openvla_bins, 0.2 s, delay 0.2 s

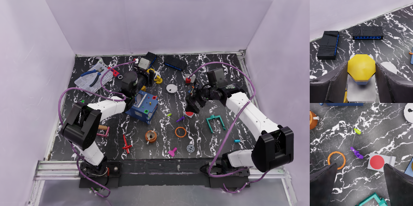R 167 -2 914, -68 11 73, 42 -76 50, 75. L -23 -158 965, 48 -72 51, 88 41 -25, 40. Camera 962, -1 -50 -87

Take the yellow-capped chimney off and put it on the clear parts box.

111 138 131 129 115 115 224 113 113 121 128 127 125 0
